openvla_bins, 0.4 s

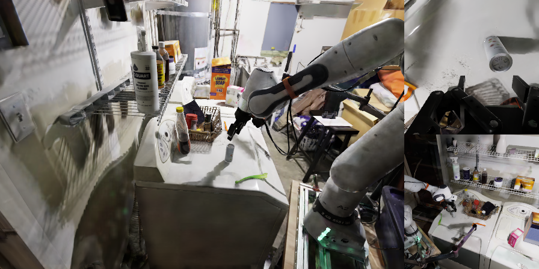R 152 8 948, -24 74 64, -61 39 -69, 70. Camera 630, 6 -85 -53

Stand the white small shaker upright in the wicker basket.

130 134 118 129 126 128 210
